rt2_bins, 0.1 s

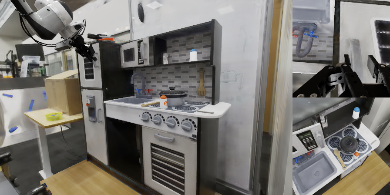R 670 297 259, 72 0 -70, 1 100 1, 36. Camera 109 -468 146, 82 56 -15, 56 -83 -3

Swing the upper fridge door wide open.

0 128 128 128 128 128 128 152
